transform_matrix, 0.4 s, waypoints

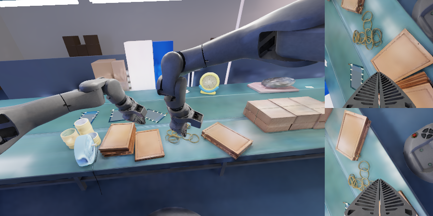R 397 -62 173, 35 -19 -92, -81 44 -39, 0. L 517 163 173, 46 -25 -85, -75 41 -52, 0. Base. Camera -114 26 632, 87 3 -50, 1 -100 -4
right matrix: -0.480 -0.806 0.347 0.397 -0.877 0.442 -0.189 -0.062 -0.001 -0.395 -0.919 0.173; gripper: 0.000
left matrix: -0.478 -0.750 0.456 0.517 -0.878 0.408 -0.249 0.163 0.001 -0.520 -0.854 0.173; gripper: 0.000
base: 0.000 0.000 0.000

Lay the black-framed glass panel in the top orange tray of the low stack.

right matrix: -0.480 -0.806 0.347 0.397 -0.877 0.442 -0.188 -0.062 -0.001 -0.395 -0.919 0.173
base: 0.017 0.009 -0.005
